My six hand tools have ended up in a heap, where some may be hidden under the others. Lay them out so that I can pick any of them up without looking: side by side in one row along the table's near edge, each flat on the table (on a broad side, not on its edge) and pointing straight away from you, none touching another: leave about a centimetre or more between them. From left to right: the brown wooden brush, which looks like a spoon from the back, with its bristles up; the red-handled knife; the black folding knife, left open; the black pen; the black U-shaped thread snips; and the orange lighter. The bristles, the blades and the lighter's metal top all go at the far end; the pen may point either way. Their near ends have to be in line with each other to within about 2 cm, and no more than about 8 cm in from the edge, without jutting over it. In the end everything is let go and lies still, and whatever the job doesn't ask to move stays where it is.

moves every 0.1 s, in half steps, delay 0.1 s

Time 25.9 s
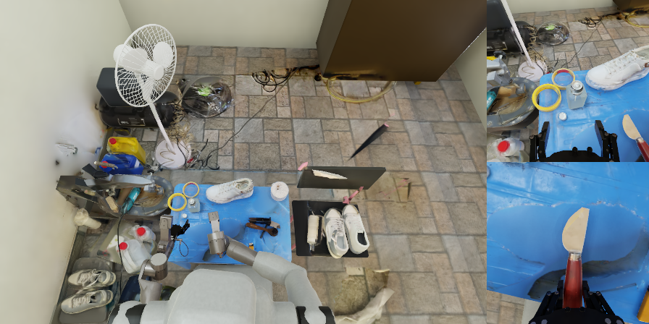C564 R476840307493599515599504514027e551760263 L434805329513558580599499485071e416753196

R490524491502522501490
R495532494500512500490
R501530498501508498490e491496508
R499522498e497494512
R501518502
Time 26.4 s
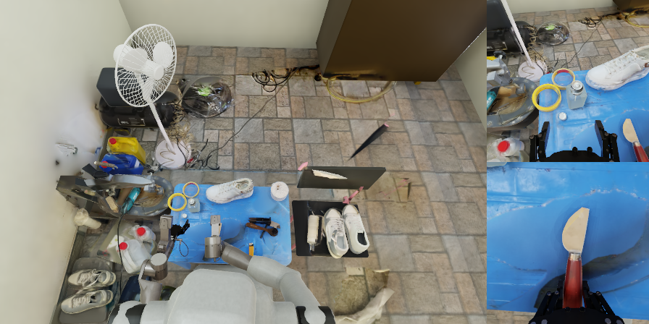C564 R474845306496598518600504499027e547761261 L434805329513558580599499485071e416753196

R501516502
R502516501
R501514502
R501512502
R501510502
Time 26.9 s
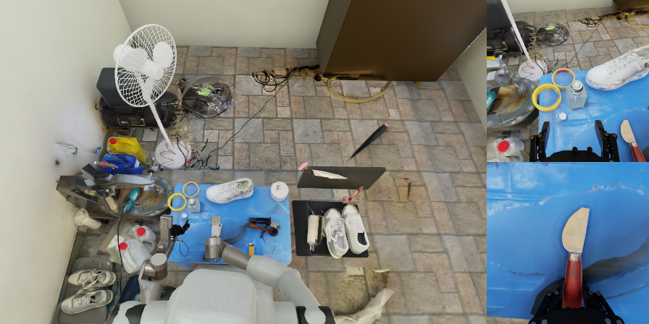C564 R474849306496598517600504499027e546761262 L434805329513558580599499485071e416753196

R501506502500500500514e501496511
R501504502500500500511e503496511
R503502503501500498509
R504502501
hold
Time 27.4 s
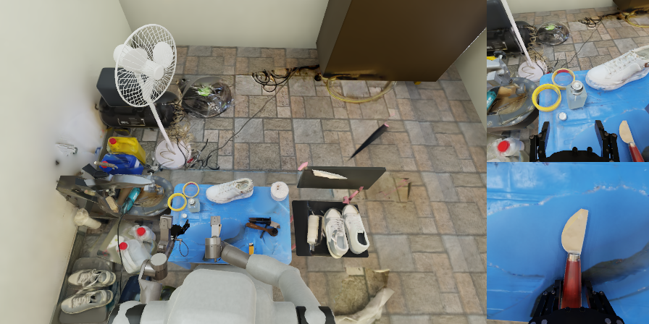C564 R474850306496598517600504500037e546760263 L434805329513558580599499485071e416753196

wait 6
R501492498
R501484498
R499466498
R499450496
R497454497
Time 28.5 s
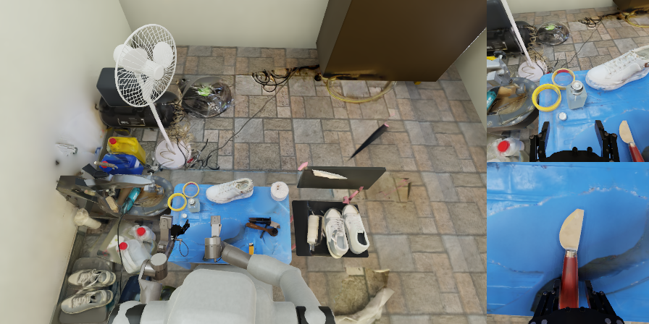C564 R475847305497598517600503499037e547760263 L434805329513558580599499485071e416753196

R496466499
R498482499501482498500e514490523
R498492499501464496500e515484534
R502496507504448493500
R500498506503440490500
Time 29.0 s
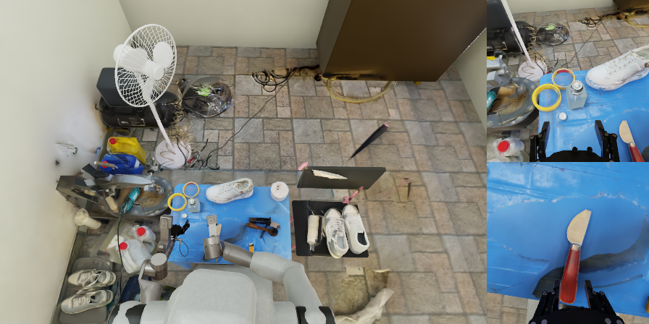C564 R475840304496599517599501517037e550758267 L434805329513558580599499485071e416753196

R500498506505444489500
R502496509505452491500
R511496512502468494505
R522494519501482498505
R540490528497480497500
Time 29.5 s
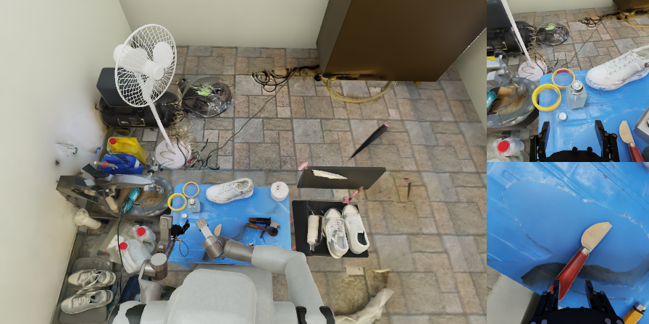C564 R476840305496599516584495554040e553753275 L434805329513558580599499485071e416753196

R556486537495474496500
R540488533499484498500
R543488531499482498500
R550486529494474498500
R553486539497480495500e535446546
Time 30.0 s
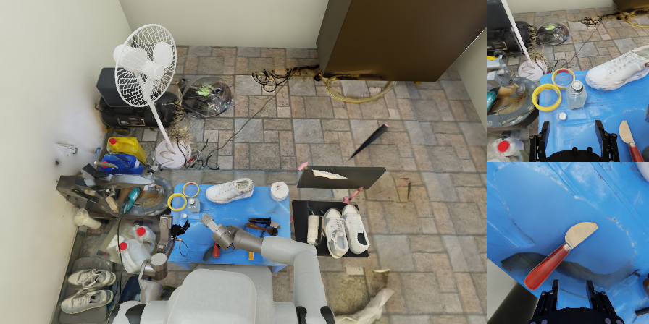C564 R486838311494599510572497569041e561747281 L434805329513558580599499485071e416753196

R551486538497478495500e529436550
R558484542497472495500
R557486542500478494500
R552486536500478494500
R558486536497474495500e513424541
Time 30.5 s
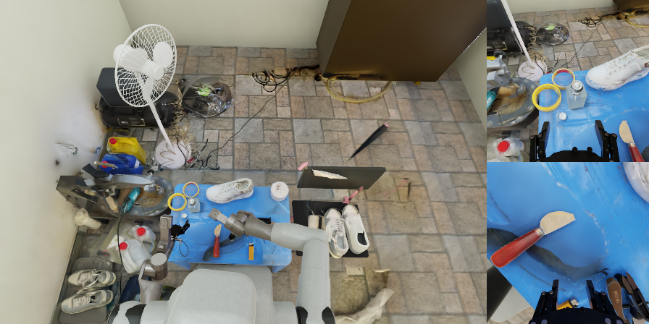C564 R498835318496600506558498581041e568735290 L434805329513558580599499485071e416753196

R556486537498478493500e507424540
R559482547500478492500
R558484542498474493500
R553486539500478494500
R555486539500478492500
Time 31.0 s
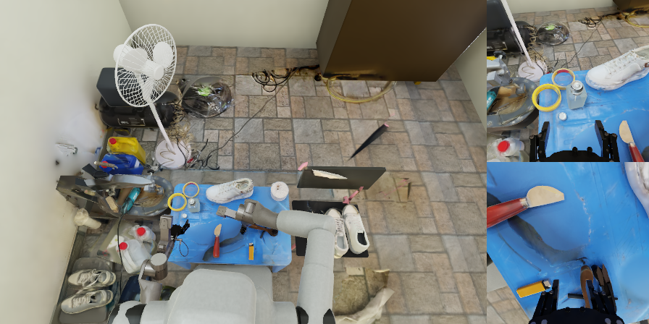C564 R512832326499600501537500593041e570718298 L434805329513558580599499485071e416753196

R554486535498476493500
R550486536500480494500
R541488531500482494500
R534492525499484496500
R529492521501488496500
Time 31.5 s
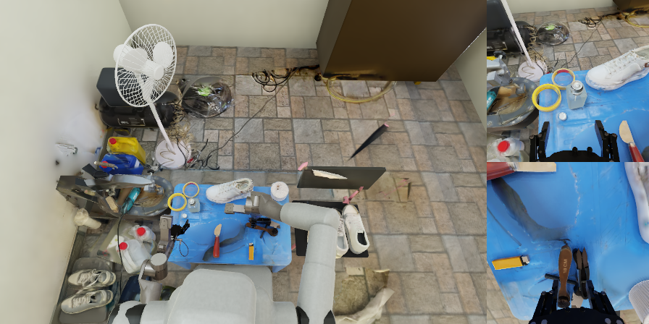C564 R523830333504600499519500598041e570709301 L434805329513558580599499485071e416753196

R525494516501490496500
R519494512499492498500
R516496511499494498500e512506495
R514496510501494498500e514510494
R511498505500496500500
